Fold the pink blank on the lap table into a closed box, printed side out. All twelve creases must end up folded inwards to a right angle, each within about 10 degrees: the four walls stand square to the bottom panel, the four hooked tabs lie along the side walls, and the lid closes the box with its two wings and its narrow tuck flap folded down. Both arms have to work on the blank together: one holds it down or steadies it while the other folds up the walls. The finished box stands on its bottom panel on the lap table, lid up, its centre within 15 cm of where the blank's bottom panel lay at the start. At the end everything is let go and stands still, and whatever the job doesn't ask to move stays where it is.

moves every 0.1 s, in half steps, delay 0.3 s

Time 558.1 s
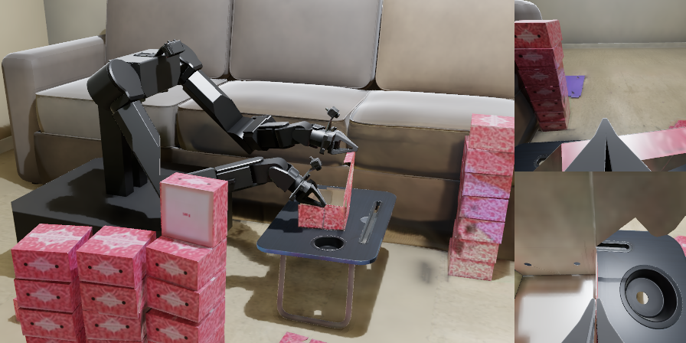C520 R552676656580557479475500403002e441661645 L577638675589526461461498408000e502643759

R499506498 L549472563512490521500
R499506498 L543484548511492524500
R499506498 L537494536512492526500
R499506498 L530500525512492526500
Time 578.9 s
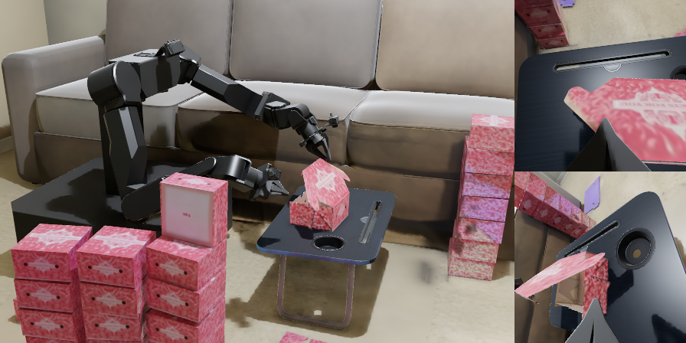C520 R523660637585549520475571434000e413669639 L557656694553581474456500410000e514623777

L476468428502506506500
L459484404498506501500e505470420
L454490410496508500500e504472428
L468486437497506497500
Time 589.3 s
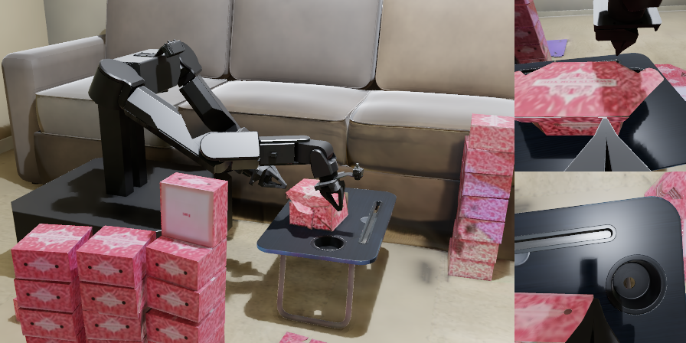C520 R562676646533593483456500410000e470627646 L523670677582537455452499412000e490658767

R490514508 L509504497
R491514510 L509504497
R493510509 L507502495
R493510509 L509502497
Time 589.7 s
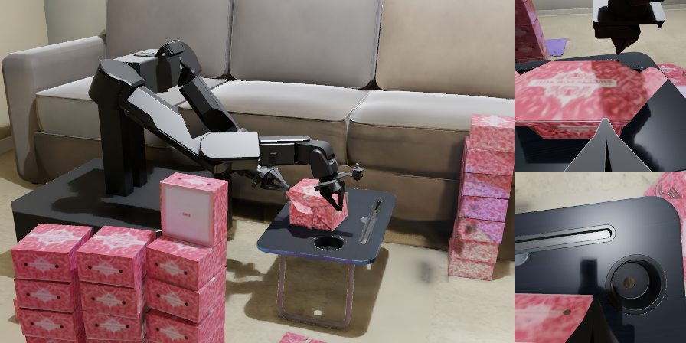C520 R561677646533593483456500410000e470628646 L525671676582537456453499412000e490658767

R493512509 L506502498
R492512507 L504500499
R492510503
hold
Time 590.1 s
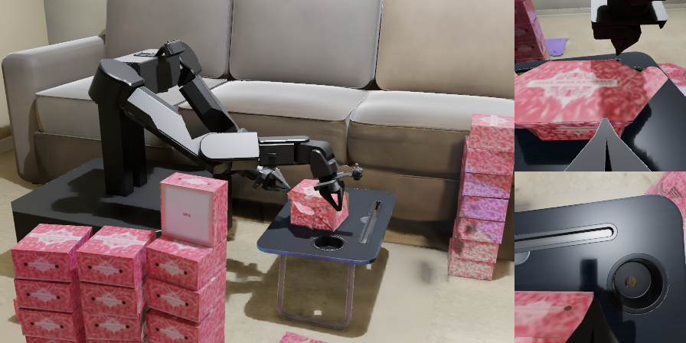C520 R561677647533593484456500410000e470628646 L526672675582537456452499412000e490658767

hold
R498502494
R498502494
R498502494
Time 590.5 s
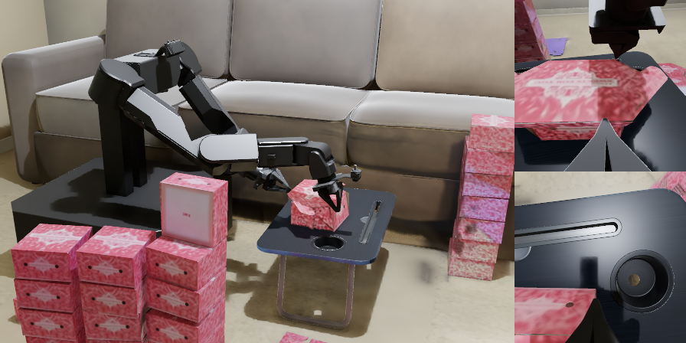C520 R560678649533593485457500410000e469629646 L526672675582537456453499412000e489658766

R499500496
hold
hold
hold
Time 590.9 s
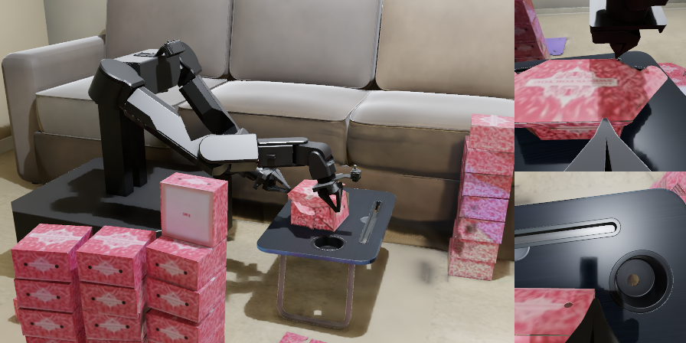C520 R560678648533593484456500410000e469629646 L526672675582537456453499412000e489658766

R504500499
R508500499
R510500503
R510500509
R506498515
R504492522
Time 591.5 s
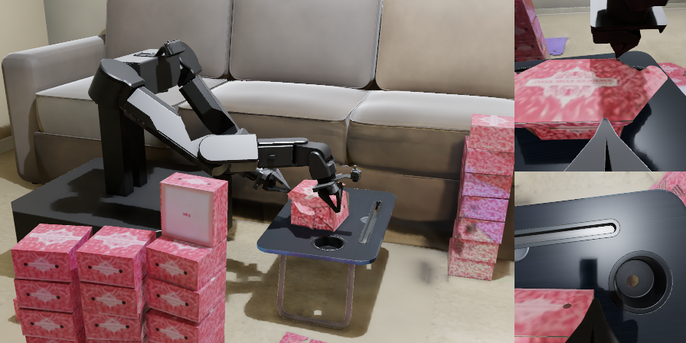C520 R560679647533593484456500410000e469629646 L526672675581537456453499412000e489658766

R503492526
R503490525
R503494520
R502500516
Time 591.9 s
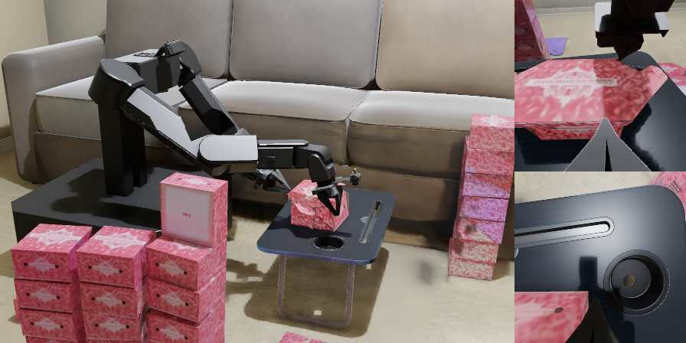C520 R560680646532593483455499411000e469629646 L526672675581537456453499412000e489658766

R503500514
R503500514
R503500514
R503500514
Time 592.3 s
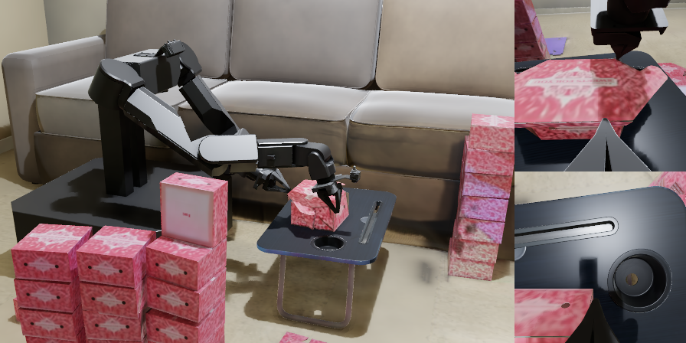C520 R560679648532593483456499410000e469630646 L526672675581537456453499412000e489658766

R502500510
R502500510
R502500510
R503500509
R503498508
R500500506
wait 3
R508496497
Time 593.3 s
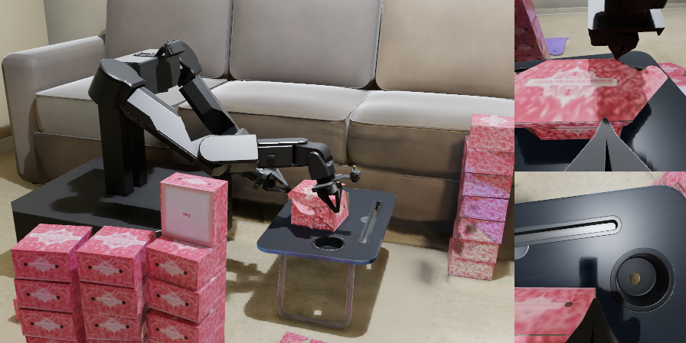C520 R560679649532593484456500410000e469630646 L526672675581537456453499412000e489658766

R514492493
R512490493
R515494488
R516496486
R514496486
R514494493
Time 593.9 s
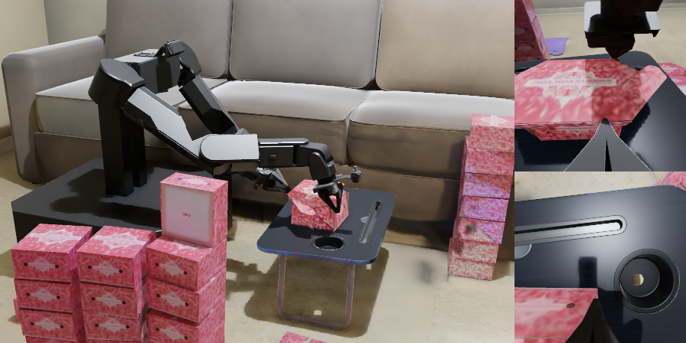C520 R561680650533593484458499409000e470629648 L526672675581537456453499412000e489658766

R513492495
R508494497
R503494497
R501492491
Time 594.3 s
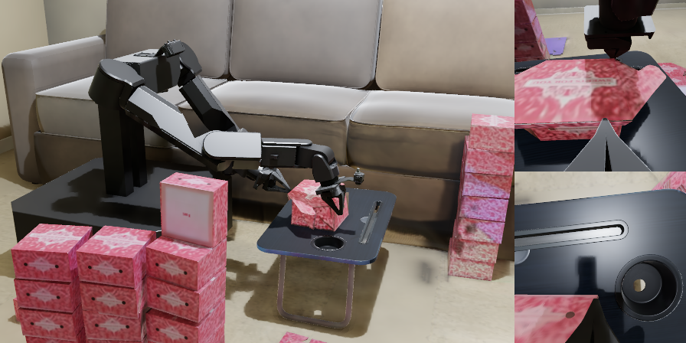C520 R563681650532593484457499410000e472627649 L526672675581537456453499412000e489658766

R502492493
R502492489
R504492488
R504492488
R501494491
R502494493
R504494492
R502494495
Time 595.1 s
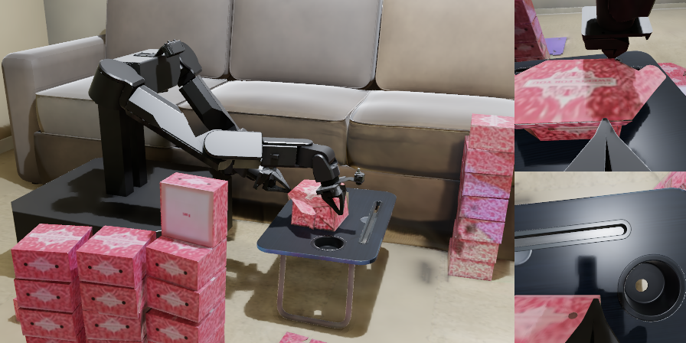C520 R563681650532593484457499410000e472627650 L526672675581537456453499412000e489658766

R502496495
hold
hold
R499502496
hold
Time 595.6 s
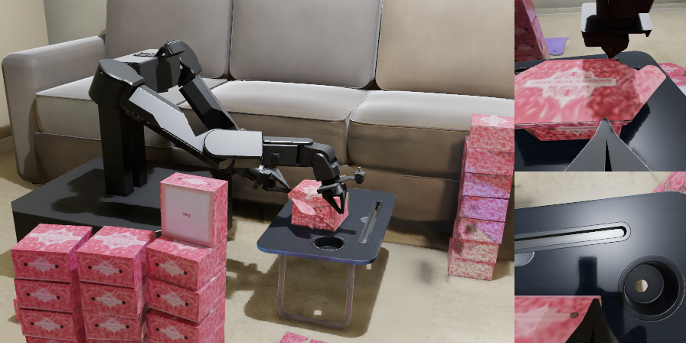C520 R564680650533593484457500410000e472627650 L526672675581537456453499412000e489658766

hold
R497496497 L497498503
R496492495 L493498505
R498482494 L496482508
R497474491 L500472511
R500472494 L524456513501502504500
R503474497 L554448521505502507500
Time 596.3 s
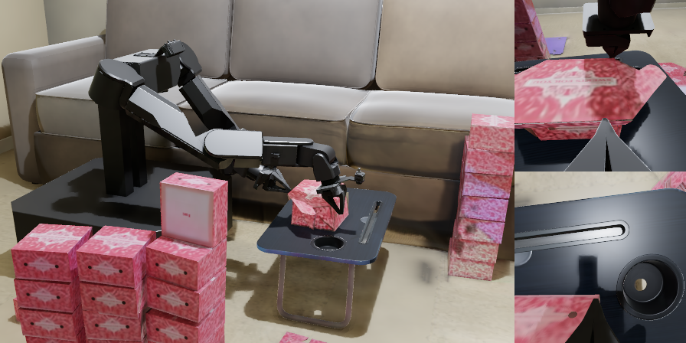C520 R563680650531594484456500410000e472626650 L526673675581538456453499412000e490658766

R504480499 L560452525504500505500
R505482496497498497515 L565464521501500502500
R503486497495498498515 L567482514501504504500
R501488497496498500512 L581484524503500503500
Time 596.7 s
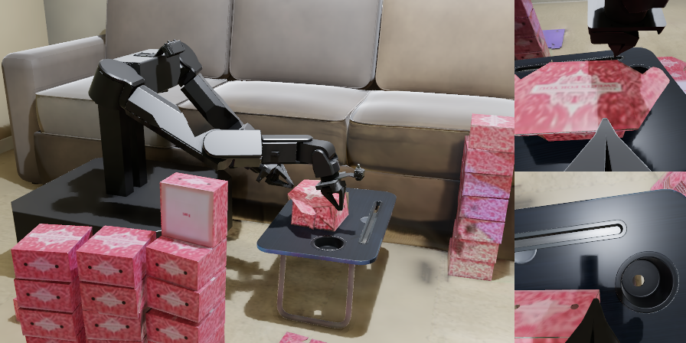C520 R563677650531594485456501410000e472626649 L530668677578545457452499412000e495653768

R502490499497498499517 L594488529505498502500
R504490500497498497516 L593490526505498502500
R505492502497498497509 L590494525505498502500
R503494501 L589504516e511484502
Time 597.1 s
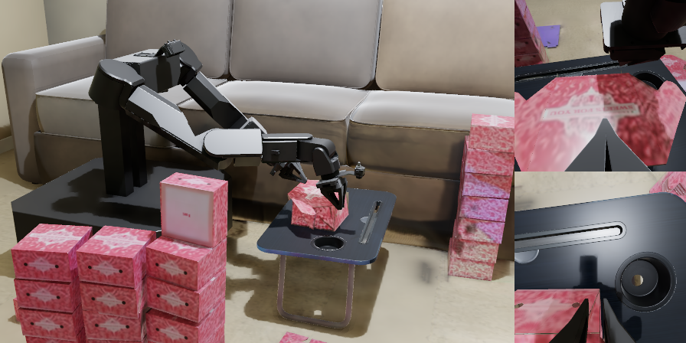C520 R563676650531594485456500410017e472626649 L541666678573550453447497415000e500648772

R503494503e502490495 L585514511504496499500e505490492
R503494503e502488495 L573522507503494503500
R502490493 L545508501
R499494492 L537498495
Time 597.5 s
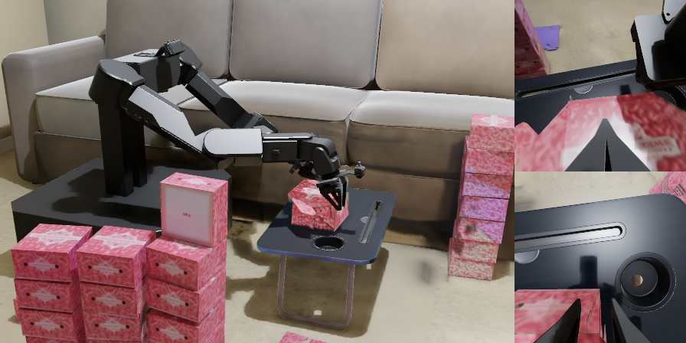C520 R563676651531594486456501410029e472625648 L558668680571553454446499416000e503644773

R498498494 L534502494500500500500
R500502500 L538504499
R500502504 L534500500
L527496499
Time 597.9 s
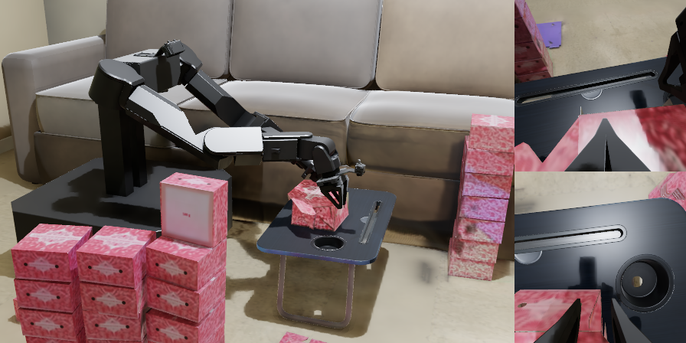C520 R563675650532593484457499410029e472624648 L564671679571554454447499416000e503643772

L523496498500500500500
L523496498
L525492499
L523494498
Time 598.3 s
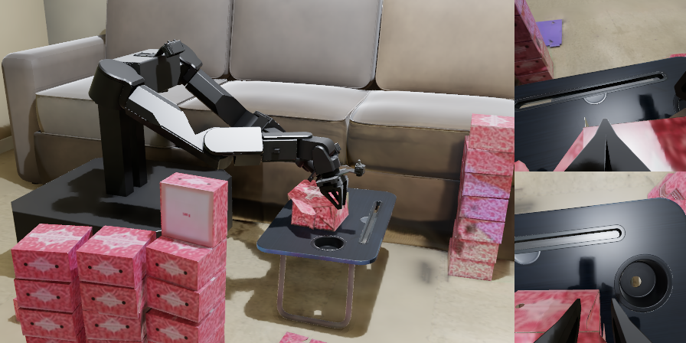C520 R563675650532593483457499410029e472624648 L568673679570555455447499415000e504642769

L518494498
L513490500
L509488501
L509486501
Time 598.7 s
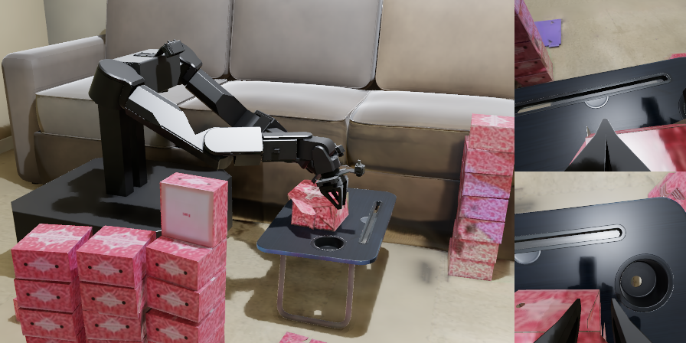C520 R563675650532593484457499410029e472624648 L571674678570555455447499415000e505641768

L508486499
L508486499
L506490500
hold
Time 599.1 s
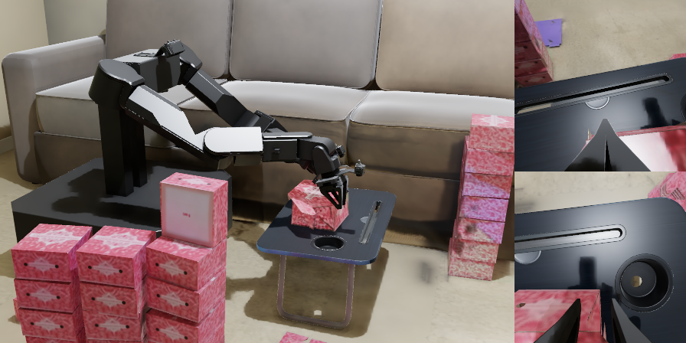C520 R563675650532593484457499410029e472624648 L572674678570555455447499415000e505640768

hold
hold
R496506501503500503500 L500504500
R494512502504500505500 L500508500499500496500
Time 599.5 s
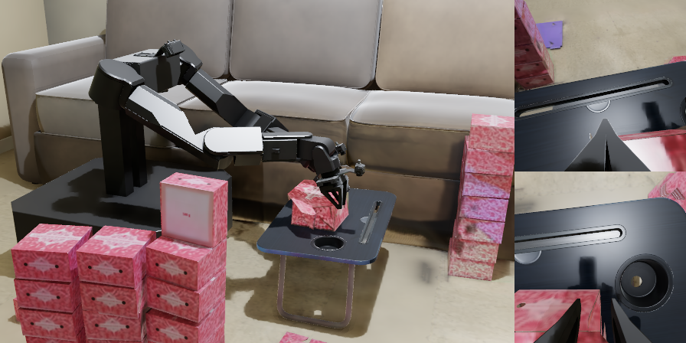C520 R563675650532593484457499410029e472624648 L573673678571554455447499415000e505640767

R492516501502502506500 L500512500498500494500
R494512502 L496516501
R493516505502500506500 L494516502
R491520503503500508500 L494518502
R491518503502502506500 L494520500
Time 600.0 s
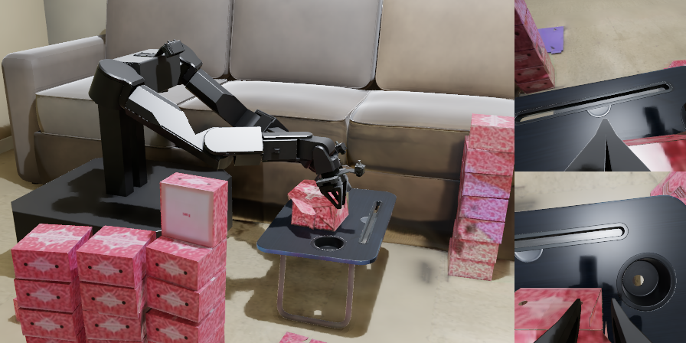C520 R563675651532594485457500410029e472624648 L574672678573551454447499415000e505640767

R492516503 L492524503
R494516507 L492522503
R494514507 L491520503
R494514507 L491520503
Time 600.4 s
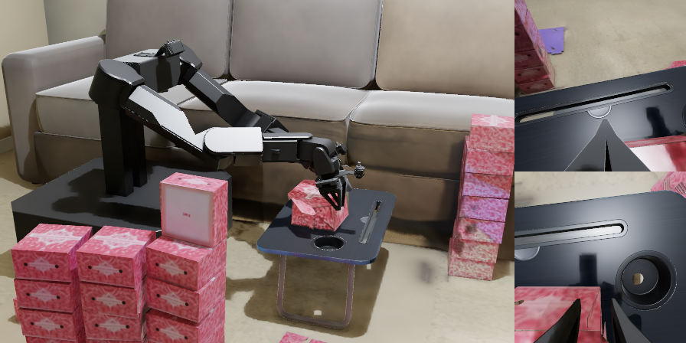C520 R562676651530594485457500410029e472624648 L574672678573551454447500415000e505640767

R494514507 L490520502
R494514507 L490520502
R496512506 L492514501
R498510505 L498506501
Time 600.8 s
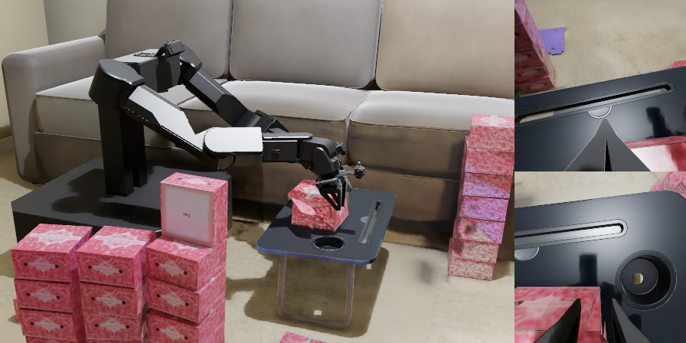C520 R562676651530594485457500410029e472624648 L574673678573551454447500415000e505640767

R498510505
R498506507
R498504507
R499504503
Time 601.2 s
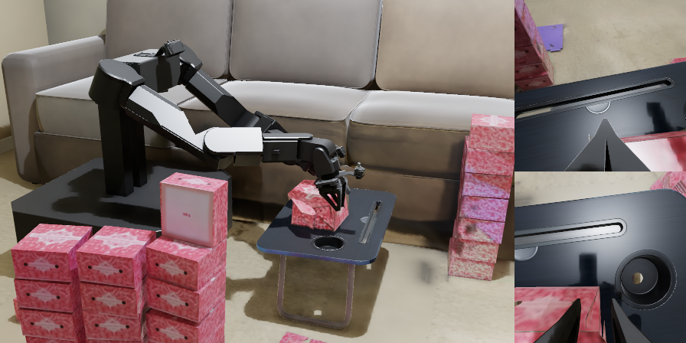C520 R562677650529594485456500410029e472624648 L573675678572552454447499415000e504641767

R499504503
R499504503
R498504501
hold
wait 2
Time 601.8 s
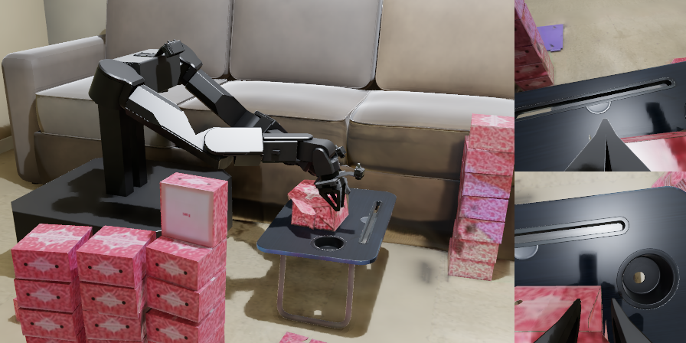C520 R562677651529595486457500410029e472625648 L573675678572552454447500415000e504641767

hold
R498502501 L498504501
R496504501 L500510500
R496504501 L500508500
L499508503
R500496496 L498506501
R501496497 L498506501
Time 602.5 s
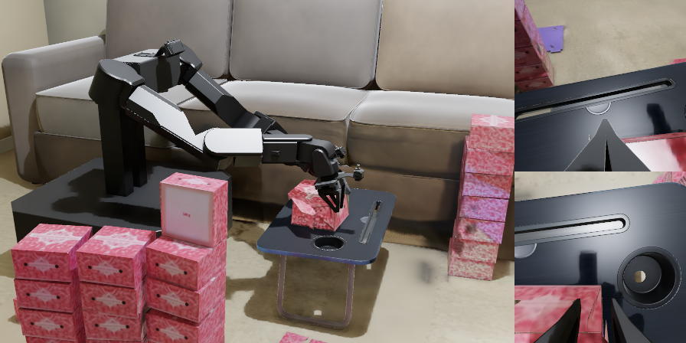C520 R561679652528595486456500410029e472625648 L573675678573551454447500415000e504641767

R500494496 L498506501
R500496496 L498506501
R501494497 L498506501
R502496499 L498504501
L498504501
L498504501
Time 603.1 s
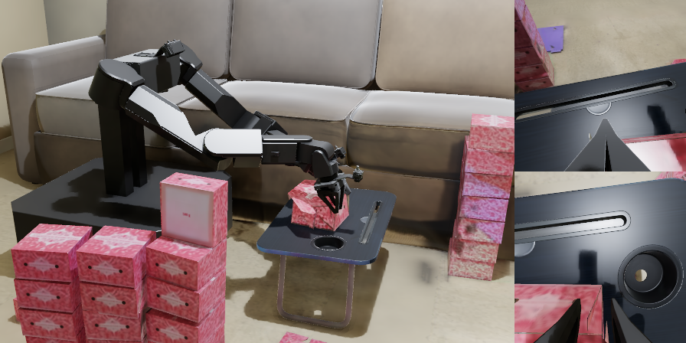C520 R561679652528595486456500410029e472625649 L573675678573551454447500415000e504641767

L498504501
L498504501
hold
L498504501
hold
R498498494500500500494
R497498491500500500494
R494498485500500500490
R494502483500502500494
R493504486500502500492
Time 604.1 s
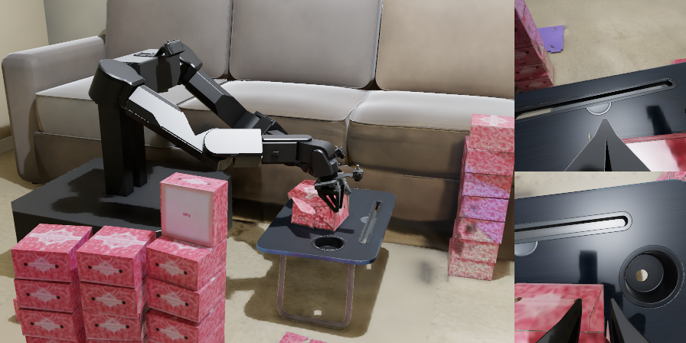C520 R561678652529595486457500410025e472625648 L573675678573551454447500415000e504641767

R492506490501500502495
R492508490499500503494
R491508488
R493508492
